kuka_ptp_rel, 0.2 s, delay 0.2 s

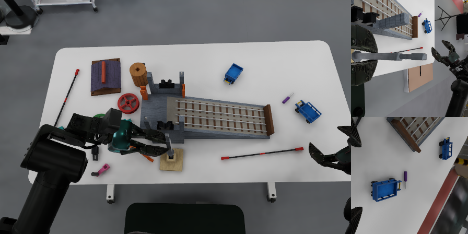R joints 12 -12 -36 -109 24 17 62, 419 -458 78, 76 18 -62, 45 -84 30, 95. L joints -5 31 -11 -123 1 30 -81, 342 49 174, -4 -87 -50, -100 5 0, 12. Camera 146 -4 860, 39 4 -92, 2 -100 -4

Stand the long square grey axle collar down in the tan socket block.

L: PTP_REL {A1 0.19, A2 -0.18, A3 -0.38, A4 1.14, A5 -0.30, A6 -1.20, A7 0.30}
L: GRIP(0.0)
